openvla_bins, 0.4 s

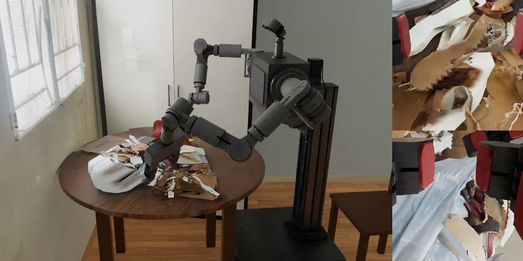R -153 109 1964, -29 65 -70, -5 -74 -67, 50. L -163 179 1840, -15 47 87, 78 -48 40, 106. Camera 880, 0 -94 -34

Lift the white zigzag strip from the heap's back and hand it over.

128 128 128 128 128 128 129 127 130 129 128 128 128 255
